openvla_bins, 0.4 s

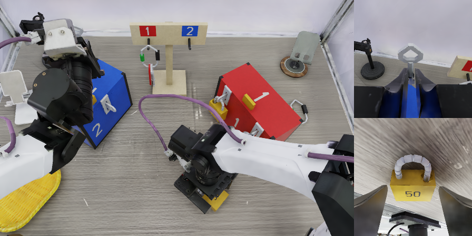R 100 203 688, 3 53 85, 67 -64 37, 77. L -208 -163 574, -15 -92 36, 99 -16 1, 10. Camera 720, 2 -48 -88

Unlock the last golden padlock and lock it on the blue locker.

128 128 129 128 128 128 228 128 128 128 128 128 128 0
